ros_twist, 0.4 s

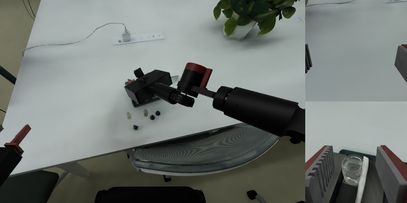R 629 75 69, 67 50 -55, 60 -80 0, 34. L 390 401 133, 93 -1 -37, -1 -100 -1, 70. Camera 249 14 533, 51 -2 -86, 0 -100 2

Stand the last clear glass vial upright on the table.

right_twist: {linear: {x: 0.000, y: 0.000, z: 0.000}, angular: {x: 0.00, y: -0.01, z: 0.00}}
right_gripper: {position: 0.013}
left_twist: {linear: {x: 0.000, y: 0.000, z: 0.000}, angular: {x: 0.00, y: 0.00, z: 0.00}}
left_gripper: {position: 0.070}
